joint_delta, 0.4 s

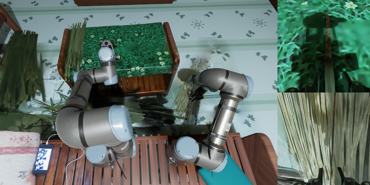R joints -114 -153 -86 -59 109 -8, 480 -499 -252, -29 48 -83, -41 -85 -34, 27. L joints -82 -92 -119 -24 90 -1, 597 185 226, 57 7 -82, 14 -99 1, 41. Camera -110 14 1075, 46 -1 -89, -4 -100 -1

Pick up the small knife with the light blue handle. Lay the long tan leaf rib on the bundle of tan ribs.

R474548575370488476557 L500618529353500500547
